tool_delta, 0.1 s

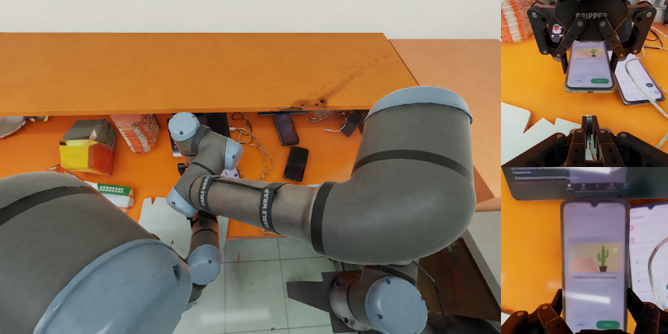R -161 711 356, -1 100 5, 98 0 21, 80. L -140 717 256, -17 65 74, 98 0 22, 10. Camera 759, 3 87 49, 100 -3 0

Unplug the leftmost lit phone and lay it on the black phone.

R496500497500500500487 L500500500500500500490
